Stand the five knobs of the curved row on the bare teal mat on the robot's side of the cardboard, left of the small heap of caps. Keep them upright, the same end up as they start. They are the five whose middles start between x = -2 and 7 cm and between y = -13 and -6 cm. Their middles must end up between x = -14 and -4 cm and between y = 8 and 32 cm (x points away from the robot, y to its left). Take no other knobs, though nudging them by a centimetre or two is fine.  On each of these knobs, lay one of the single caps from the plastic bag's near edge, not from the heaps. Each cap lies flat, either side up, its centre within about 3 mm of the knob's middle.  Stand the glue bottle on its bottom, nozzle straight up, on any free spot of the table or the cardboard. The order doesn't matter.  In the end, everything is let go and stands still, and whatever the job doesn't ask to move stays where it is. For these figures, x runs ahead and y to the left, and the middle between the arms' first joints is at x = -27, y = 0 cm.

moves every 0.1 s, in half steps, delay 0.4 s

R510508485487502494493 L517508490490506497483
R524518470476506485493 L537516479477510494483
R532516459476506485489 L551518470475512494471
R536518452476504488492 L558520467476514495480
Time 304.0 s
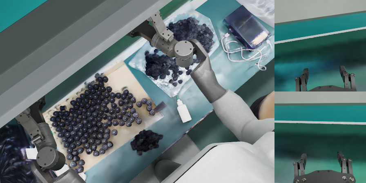C577 R490708369428526564567502574072e591703265 L404710301452527584587499550073e485705183

R532518462481504489495e518498486 L548518470482510497488
R532518462483504490494e519498487 L550518471482508497493
R534522453484504488494 L558524467481510496495
R537524448481504489500 L561524465481512496500
R523516467487502494500 L539516476487508498500
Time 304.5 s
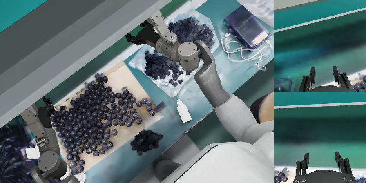C577 R498713359435548559571509570060e592703261 L415715294461545581591504542039e483704177

R525514471489504492500e514498490 L539514479487508498500
R534522458483506490500e513498485 L552520468481510496500
R539524449481504489500 L561524465479512495500
R524516466486502492500 L539514479487506498500
R525516469486502492500e552490527 L541516477485506497500
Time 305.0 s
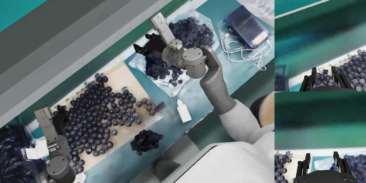C577 R506718349442562553574513566055e595702257 L427720287469558575594506534035e484703170

R536522459485502487500 L554522469481510496500
R543528450482504484500 L561524465479512495500
R526518467488502489500 L541514477488508496500
R525516469490500490500e531488515 L539516476485508497500e391448460
R533522457483502490500e534488511 L550522467478510497500e365432466
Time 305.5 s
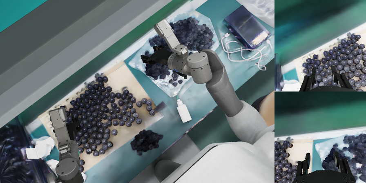C577 R513724338449574544578517561055e602701258 L440726279477571567596507526035e480700165

R539526452480504486500 L561530452470514498500e370428476
R525516469489502492500 L547526458476510500500e409444487
R523514467487502494500e523490506 L547526458476510500500e433458497
R536522457481504489500e532486513 L554524462480512498500
R541526453480504486500 L559522466481512496500
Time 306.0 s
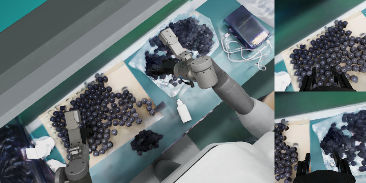C577 R522730327459585533581517556055e611698262 L452730274486579559598504518035e467694159

R524516470489502492500 L538514478487508498500e463478511
R530518468489500487500e568442577 L534512480487508498500e468482514
R536524449482504487500e572426592 L545518471482510497500
R545526454482502484500 L552520468481512496500
R541526448480502486500 L547516475482510494500e475492529
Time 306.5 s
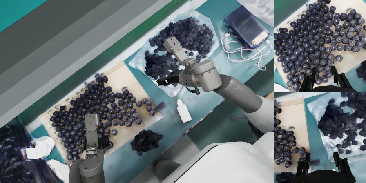C577 R529734319466591522584518551055e620692268 L464736264492589545600504509035e454686160

R543528450480504486500e529452542 L535514481483510496500
R543526450480502486500e525456535 L527514482484510498500
R537526458482502487500 L516508492491506499500e473484525
R529524466484504488500 L504502501e468474517
R525524471485504490500e505474531 L493500500
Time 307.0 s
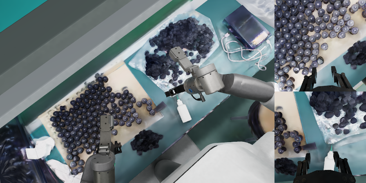C577 R538740305477597506588518544055e631679282 L476740257499595530600501500035e448684165

R521518481490502493500e504472532
R515512489493500495500 Le479478509
R510512490492502494500 Le472472512
R509512491490502493500e492484531 L494500498
R507510490492502494500e492476539
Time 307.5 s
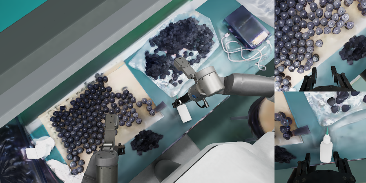C577 R545746296486599492590516539055e634672289 L478741256501596526600500497035e444681169

R511510498495502494500 Le475472514
R507510493492502494500 Le468466517
R507510493490502493500e490486525 L496498499
R503506495493500495500e494478530
R505502506 Le482478512
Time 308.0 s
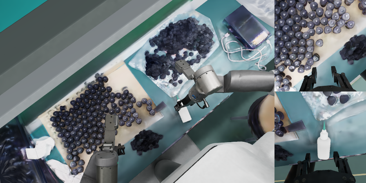C577 R548748293490598485592515537055e633668295 L478741256501597526600499498035e441678171

Le482478512
hold
hold
hold
hold
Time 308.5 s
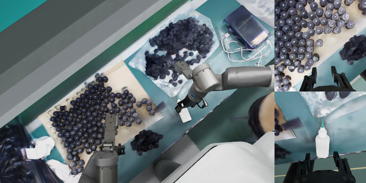C577 R549749292493598480592513536055e632667298 L477741256500597526600500497035e437674172

hold
hold
hold
hold
R500512500
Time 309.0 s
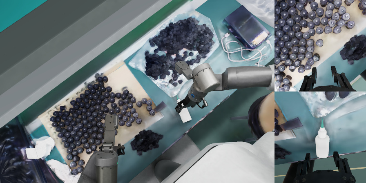C577 R549749292493598480592514536055e631667298 L477741256501597526600500498035e436673173

R500524500500502500500
R501532496
R501532491499502502500e495498507
R501528491e495494511
R504516501
R500512500
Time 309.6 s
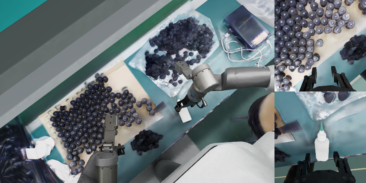C577 R549753293493598481593513535055e631667298 L477741256501597526600500498035e436673173

R498512499
R498514496
R498514496
R499514494e493498510
R499516494e492498511
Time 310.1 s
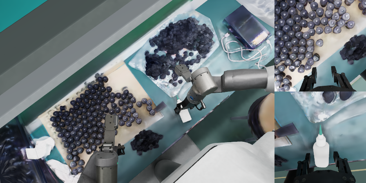C577 R549758291492598481593514534055e630667299 L477741256501597526600500498035e436673173

R502508501
R500502500501500498475
R498500499500500500475
R498500499500500500484
R498500499500500500493
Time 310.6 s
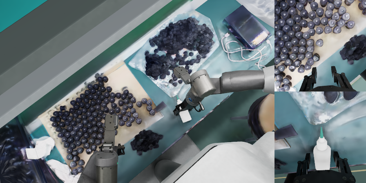C577 R549761290492598480593514534055e629668300 L477741256501597526600500498035e436673173

R498500499500500500493
R498500499500500500493
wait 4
R500498500502500501490
R500494500505498503490
R500490500516496512490
R503488500527492517490
R506486492529490518490
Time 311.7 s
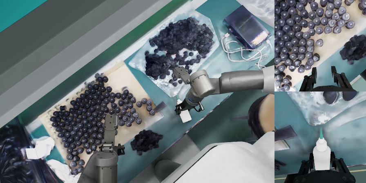C577 R548761291492598481593514534037e630667299 L478741256501597526600500498035e436673173

R506484487529492518490
R506482487529492518490
R508484486529490518490
R508484486529490518490
R508484486529490518490
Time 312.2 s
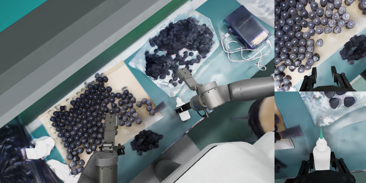C577 R547758293478597505589518543037e635661298 L478741256501597526600500498035e436673173

R508486486529492518490
R508486486527492517490
R507488483527492517490
R507490483529492518490
R509498480529492518490
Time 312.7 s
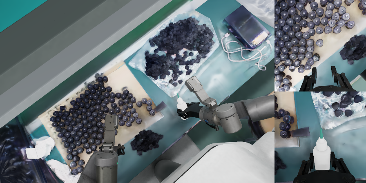C577 R546753293458586531581519556037e640656295 L478741256501597526600500498035e436673173

R511502478527492517490
R511508478528492515490
R509510480528494515490
R509512484516496509490
R506512487517496510490
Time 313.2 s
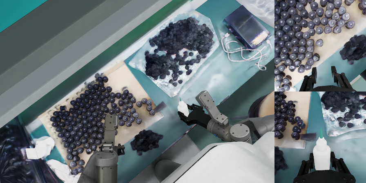C577 R546749290441564548572516567037e642659289 L478741256501597526600500498035e436673173

R501504491527494517490
R508512489517496510490
R507510493517496510490
R502502494527492517490
R505508493532492518490
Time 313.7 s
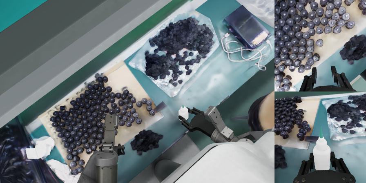C577 R546749287430543557567510574037e642667281 L478741256501597526600500498035e436673173

R506508499532494518490
R505508503519498508490
R504506505e500506483
R501498506e504498491
hold
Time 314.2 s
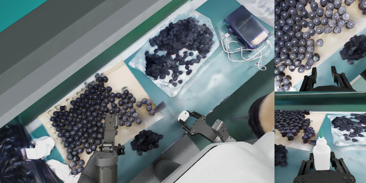C577 R546750284422518559561502579037e639674273 L478741256501597526600500498035e436673173

hold
hold
hold
R500506500
R500512500
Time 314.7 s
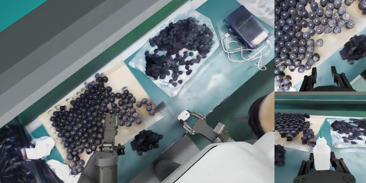C577 R547751285422516560561500579037e638677269 L478741256501597526600500498035e436673173

R500512500
R499508502
R499504502499500502525
R499500502499500502525
R500500500500500500518
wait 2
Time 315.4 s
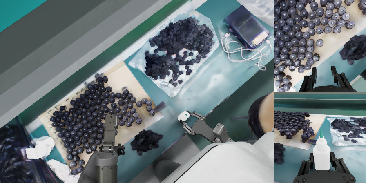C577 R547753285422516560561500579042e638678269 L478741256501597526600500498035e436673173

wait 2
R510498493
R518496486
R534494480496498492500
R545492478493496485500
R552488493487494476500e539430535
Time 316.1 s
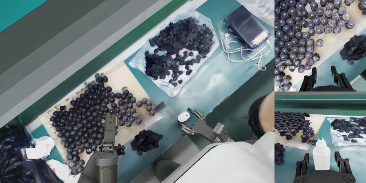C577 R547752285422515560561500579060e639676269 L478741256501597526600500498035e436673173

R556484508485492470500e537414558
R546480532486490468500
R532482545483490468500
R521482554485490470486
R514482556486488468486
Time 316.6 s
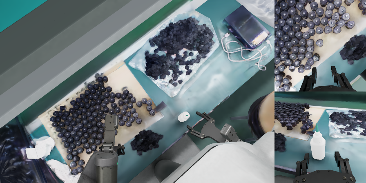C577 R559751283424533556558497582060e643665276 L478741256501597526600500498035e436673173

R499486563488488469480
R488488565486490471487
R474492565486490471482
R463496562488488469488
R456498559488488469491
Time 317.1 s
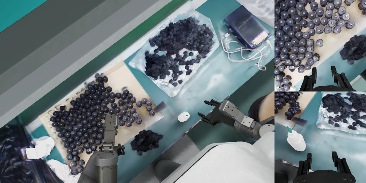C577 R566749295435563542549493587043e643642296 L478741256501597526600500498035e436673173

R450498557488490472500
R446498559488490472500
R446498559488492472500
R450502560490492476500
R454506551491494481500
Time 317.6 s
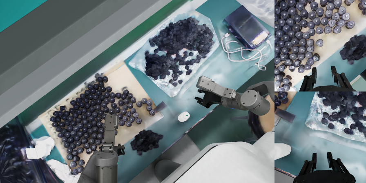C577 R560752309456587525538493592024e639634304 L478741256501597526600500498035e436673173

R463506542493498485500
R471508531495498487500
R481512523495496487500
R485514514492496487500
R488512514495498489500
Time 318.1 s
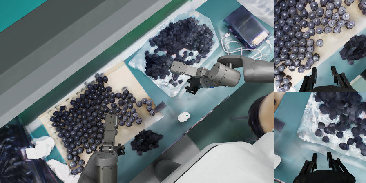C577 R551754319477597511530496595024e637651302 L478741256501597526600500498035e436673173

R489508512497498493500
R494510505494496488500e468506528
R498512503493496483500e452484554
R496512509494494481500
R497506515498494486500
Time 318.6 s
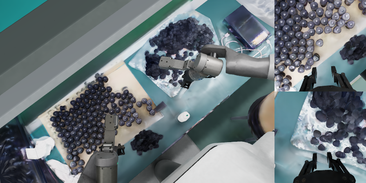C577 R549757323488599506527497596024e628662305 L478741256501597526600500498035e436673173

R495498514
R498498506
hold
hold
hold
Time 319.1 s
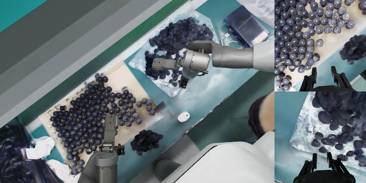C577 R548760323500600500523500597024e620660313 L478741256501597526600500498035e436673173

hold
R500506500
R500512500
R500514497
R500512497e492486511
R501510496e490482515
R501506506
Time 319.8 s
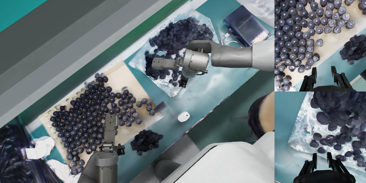C577 R548761323500600501523499597024e619659314 L478741256501597526600500498035e436673173

R503506507
R502508504
R502506504
R502506504e495490507
R502504504e495490507
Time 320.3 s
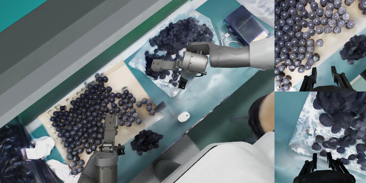C577 R548763322500600500523500597023e617658316 L478741256501597526600500498035e436673173

R502504504
R502504504
R502504504
R502504504
R502504504
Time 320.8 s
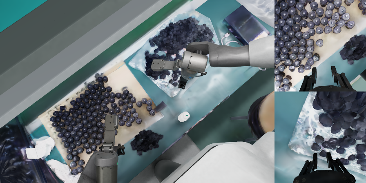C577 R548763322500600500523500597022e617657316 L478741256501597526600500498035e436673173

R502504504
R502504504
R502504504
R502502504
R502502504
R500502503
R500504503
R502502504
R502502504
R502502504502500501489
R500504503502500501489
R500502500500502500493
hold
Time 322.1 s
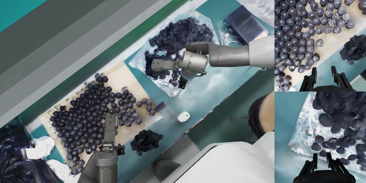C577 R548763322500600500523500597022e617657316 L478741256501597526600500498035e436673173

hold
hold
hold
hold
hold
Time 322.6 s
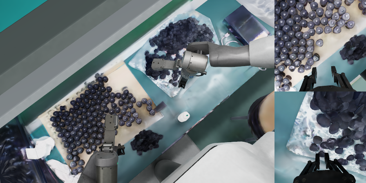C577 R548764323500600501524499597012e617657317 L478741256501597526600500498035e436673173

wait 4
R500498500500500500513
R500500500500500500513e497492505
R500500500500498500510
R501502506
R503502507
R503502507
R503502507
R503496507
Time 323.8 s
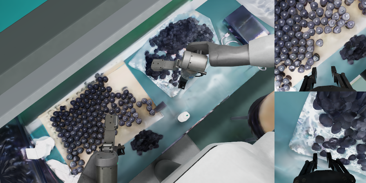C577 R548763322500600499523501597023e616656317 L478741256501597526600500498035e436673173

R503490507
R503484507
R500478507
R497484508e500480507
R497492508e497484508
R499496509
R497496505
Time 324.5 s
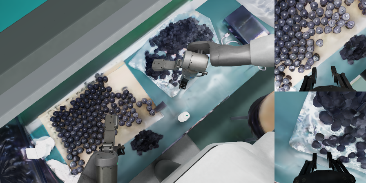C577 R549761322501600499523501597024e617655317 L478741256501597526600500498035e436673173

R497498505
hold
hold
hold
hold
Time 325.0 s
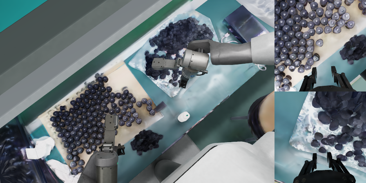C577 R548760322500600500523500597024e617653318 L478741256501597526600500498035e436673173

hold
R502506501
R500512503
R500516503
R500510500
R501510498e491490509
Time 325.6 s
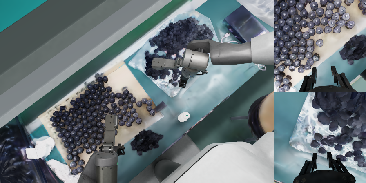C577 R548760323500600500523500597024e616653318 L478741256501597526600500498035e436673173

R501510498e487488511
R500506503
R499506502
R498504499
hold
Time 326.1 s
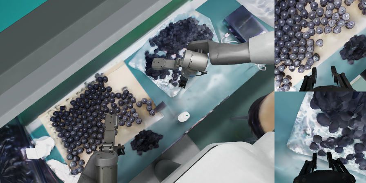C577 R549763323500600500523500597024e615653319 L478741256501597526600500498035e436673173

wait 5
R498504499
R498504499500500500496
hold
hold
R497502498
R497502498
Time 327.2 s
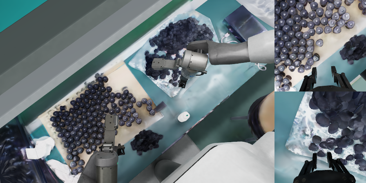C577 R549764323500600500523500597023e614652320 L478741256501597526600500498035e436673173

R497502498
R497502498500500500490
R497502498500500500490
R498502496499500502493
R500502497499500502494
R502502497500500500494
R502502497500500500504
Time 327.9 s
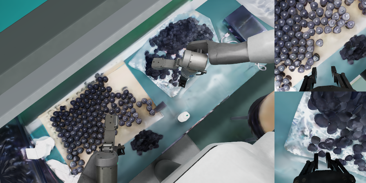C577 R548764324500600501523499597018e614652320 L478741256501597526600500498035e436673173

hold
hold
hold
hold
hold
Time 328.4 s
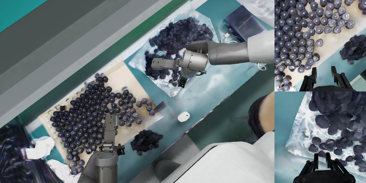C577 R548764324499600500523500597018e615652320 L478741256501597526600500498035e436673173

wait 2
R501482498
R501464496
R485448487500504500500
R469442475502508501500
R453460462502510501500
R449482451502512501500e464506516
R453494452500510503500e461504517
R458494456502510501500
R451494451502514501500
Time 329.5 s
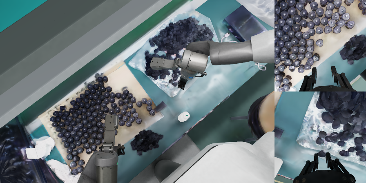C577 R544754318501600500529500596018e614651320 L478741256501597526600500498035e436673173

R454496450499512502500
R456498452499512502500
R455498449500514500500
R457498447500514500500
R476498471500506500500
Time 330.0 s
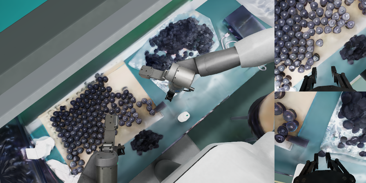C577 R532753305500600500541500591018e604655323 L478741256501597526600500498035e436673173

R482498477499506502500e473494508
R479498478502508501500e467492508
R473496479502506501500
R479496481500506500500
R485498487
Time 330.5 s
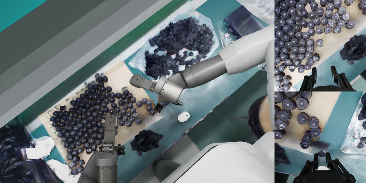C577 R525753295501600499552500586018e595660323 L478741256501597526600500498035e436673173

R487498491502504501500
R489498492502506501500e478486507
R488498489499506502500e477482508
R487498494
R487498494502504501500
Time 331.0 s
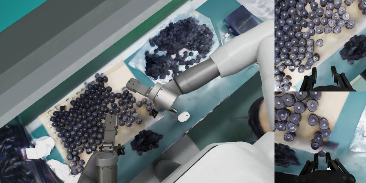C577 R520752291501600500555499583018e589660324 L478741256501597526600500498035e436673173

R491498496
R496498499
Re495490504
Re495490504
R498498503
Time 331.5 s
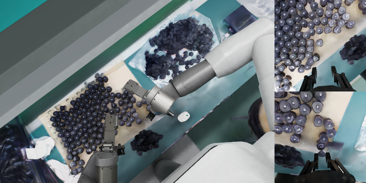C577 R518752288500600500559500581018e585658325 L478741256501597526600500498035e436673173

hold
hold
R499510502
R499518502
R501520498
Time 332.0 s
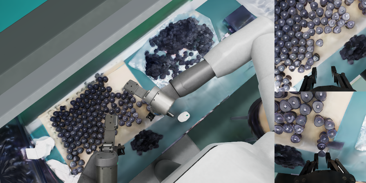C577 R518752288500600500559500581018e584658325 L478741256501597526600500498035e436673173

R502518497
R501514498
R503514500e490494503
R503514500e490494503
R500510503
R499508502
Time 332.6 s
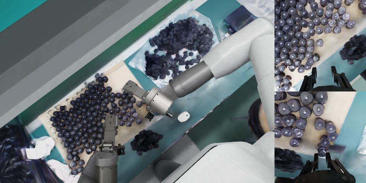C577 R517756289499600501559500581018e583659325 L478741256501597526600500498035e436673173

R500504500
hold
hold
hold
hold
